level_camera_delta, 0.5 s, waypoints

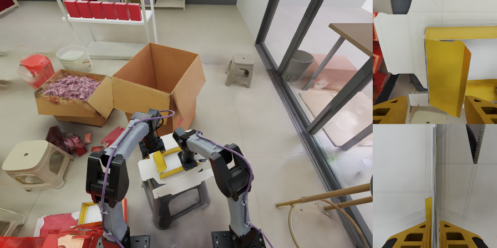R 16 819 392, -4 100 -3, 38 -1 -92, 3. L -137 729 412, 6 100 -2, 93 -5 37, 49. Camera 1345, 1 77 63, 100 -2 0

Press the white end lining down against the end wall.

R500500500500499501497 L492499493496499505499
